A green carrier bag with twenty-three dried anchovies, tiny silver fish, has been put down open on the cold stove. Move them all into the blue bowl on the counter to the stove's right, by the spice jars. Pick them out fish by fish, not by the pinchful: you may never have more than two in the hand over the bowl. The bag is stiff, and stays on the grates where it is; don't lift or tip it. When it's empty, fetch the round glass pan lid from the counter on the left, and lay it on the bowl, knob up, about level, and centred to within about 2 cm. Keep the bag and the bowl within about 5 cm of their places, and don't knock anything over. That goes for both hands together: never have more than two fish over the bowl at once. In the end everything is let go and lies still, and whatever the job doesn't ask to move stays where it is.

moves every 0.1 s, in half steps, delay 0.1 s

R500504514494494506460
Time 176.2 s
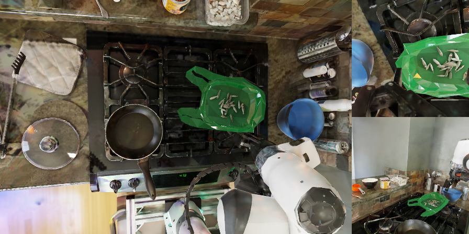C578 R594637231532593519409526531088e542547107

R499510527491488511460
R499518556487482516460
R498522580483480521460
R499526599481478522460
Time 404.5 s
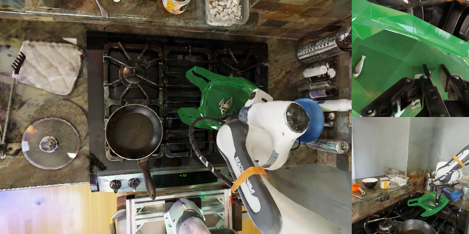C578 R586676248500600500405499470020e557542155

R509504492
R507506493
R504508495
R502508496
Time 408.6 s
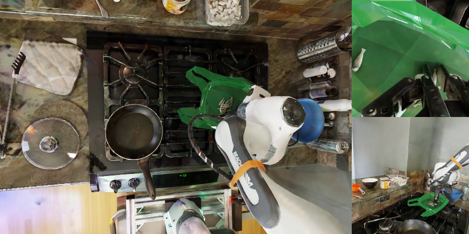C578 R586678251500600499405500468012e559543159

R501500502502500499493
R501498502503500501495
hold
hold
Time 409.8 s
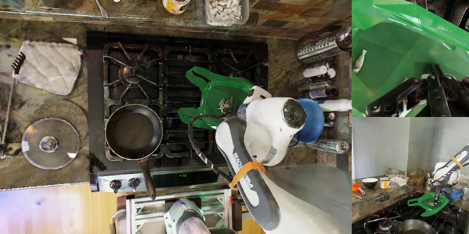C578 R586677251501600500405501469004e558543157

R497412499
R496392498
R496388501
R494392502
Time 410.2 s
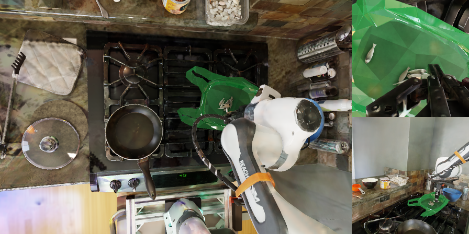C578 R587666250502600501405502469004e555542151

R492426503496498505496
R492458503496498505496
R492482503496498505496
R493494504494498506496
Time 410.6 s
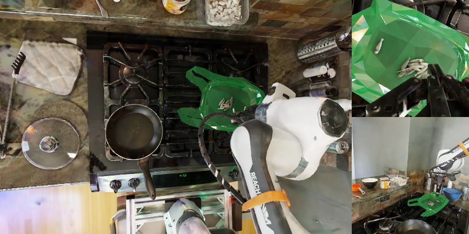C578 R587655250502600502405503469004e553541145

R493496504494498506496
R493496507496498505496
R494496509
R497498509
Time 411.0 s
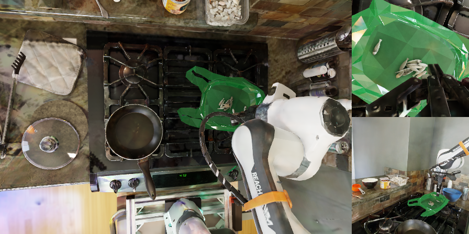C578 R587654250501600501405501469004e553541145

R497502507
R499504506
R499504503
hold
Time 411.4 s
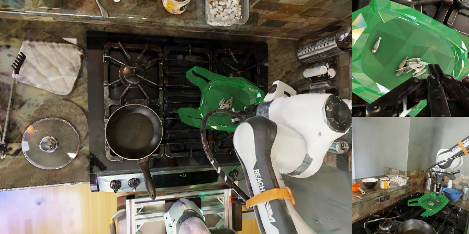C578 R586654251500600500405500468004e553541146

hold
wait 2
R515496497500502500496
R529494497500506500496
R557492495500508500496
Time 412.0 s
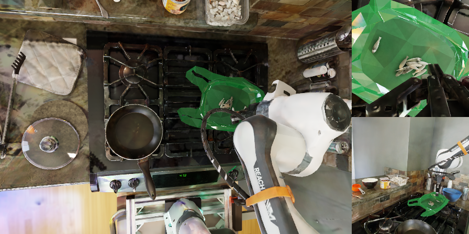C578 R587655251500600500405500469004e554541146

R579492495499510498496
R595494494499510498496
R603496496499510498496
R608498495496510498496
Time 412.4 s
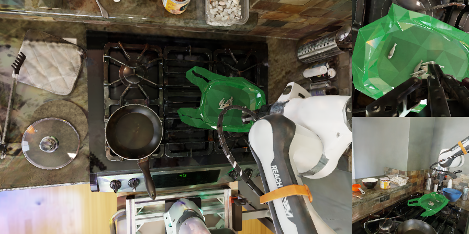C578 R597653250499600501403499474004e556541147

R608500495496508498496
R606502496496508498496
R606502496496508498496
R608502495496508498496
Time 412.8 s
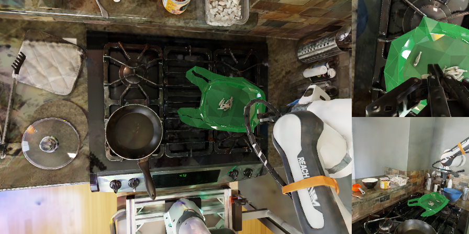C578 R611652249498600501402499479004e559542151

R608502495498508497496
R608502495497508495496
R608504495496508498496
R606504496496510498496
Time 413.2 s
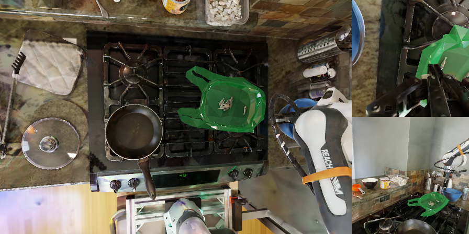C578 R626652249499600501401499484004e564543155

R608504495496510498496
R607502498496510498496
R607502498496508498496
R607502498497508499496
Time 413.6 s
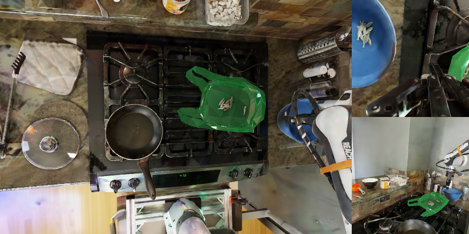C578 R641652248499600501401499490004e569545160

R607502498497508499496
R605506499497510499496
R605508502498510501496
R603516503498510501496
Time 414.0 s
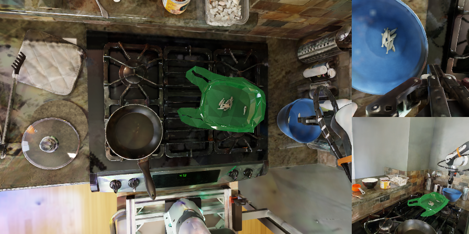C578 R656652246500600500400500494004e576549165

R603524503501510502496
R596542503501510502496
R590556502501510502496
R577572504498506501496
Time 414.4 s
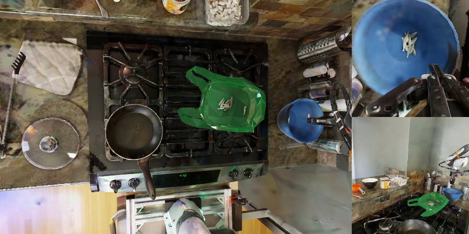C578 R669655246500600500400500500004e583554170

R567582506
R550592510
R541592511
R530570509
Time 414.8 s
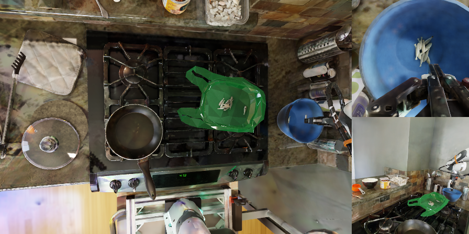C578 R677667245499600497400499501004e589560175

R523560509505500497496
R519550507505500497496
R516546506506502498496
R513542506506502498496
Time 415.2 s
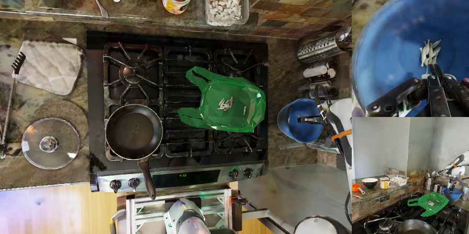C578 R678677245499600497400499501004e592564179

R513532506506502498496
R511528505505500497496
R511524505505500497496
R509524506506500498496
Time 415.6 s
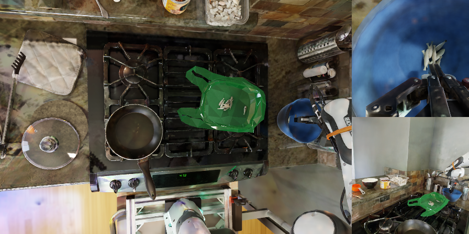C578 R679681246499600497400499501004e594566180

R509524503506500498496
R509524503506502498496
R509524503506502498496
R507520503506502498496
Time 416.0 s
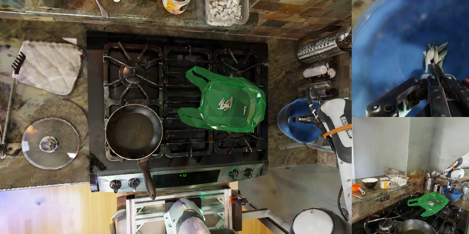C578 R679684246499600497400499501004e594567181

R507514503505500497496
R507508503505500497526
R507506503505500497526
R507506503505500497524
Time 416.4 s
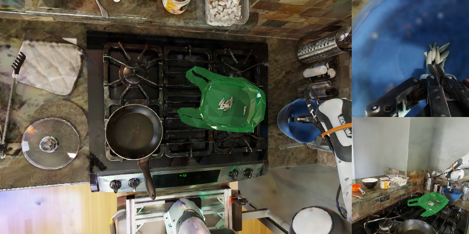C578 R679685246499600497400499501010e595568181

R506506501506500498515
R504506499504500499507
R502504496
hold
